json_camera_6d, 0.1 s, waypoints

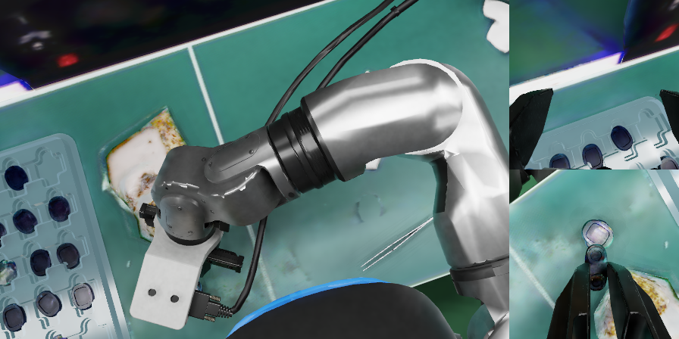R -67 105 587, -8 56 83, -96 -25 7, 12. L -315 -33 573, 5 -64 77, 100 4 -3, 82. Camera 661, 0 -21 -98
{"right": {"position": [-0.067, 0.105, 0.587], "rotation": [-0.249, 0.792, -0.557, -0.965, -0.253, 0.071], "gripper": 0.012}, "left": {"position": [-0.315, -0.033, 0.573], "rotation": [0.006, -0.768, -0.641, 0.999, 0.036, -0.034], "gripper": 0.082}}

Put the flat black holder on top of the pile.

{"right": {"position": [-0.070, 0.105, 0.584], "rotation": [-0.256, 0.794, -0.551, -0.962, -0.264, 0.067], "gripper": 0.000}, "left": {"position": [-0.315, -0.033, 0.573], "rotation": [0.006, -0.768, -0.641, 0.999, 0.036, -0.033], "gripper": 0.082}}
